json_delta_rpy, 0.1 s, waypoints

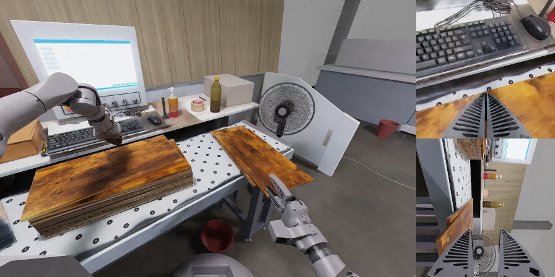R 239 -231 122, 98 19 4, -4 1 100, 59. L 476 455 159, 52 14 -84, 28 -96 1, 0. Base. Camera -223 23 615, 85 -1 -53, -1 -100 0

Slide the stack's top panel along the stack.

{"right": {"position": {"x": 0.2, "y": -0.3, "z": 0.2}, "rotation": {"roll": -0.4, "pitch": 0.0, "yaw": 0.2}, "grip": 0.50}, "left": {"position": {"x": 1.0, "y": 1.3, "z": -5.3}, "rotation": {"roll": 0.0, "pitch": 0.4, "yaw": 0.5}, "grip": 0.01}, "base": {"forward": -0.1, "left": -0.2, "turn_left": 0.0}}
